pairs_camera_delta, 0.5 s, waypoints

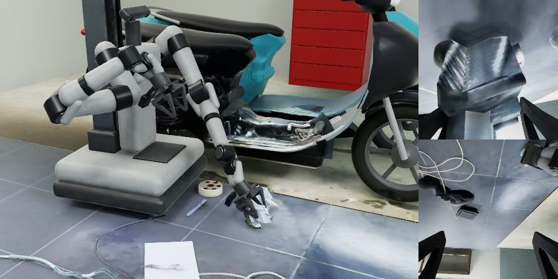R -99 -94 1515, 54 84 6, 36 -29 89, 89. L 187 265 1723, 61 79 4, 54 -44 72, 63. Camera 905, 0 -94 -34

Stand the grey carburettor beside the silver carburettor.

L: position x=+2 y=-3 z=-5 rotation rx=-0.4 ry=+0.5 rz=-0.6 grip=-41
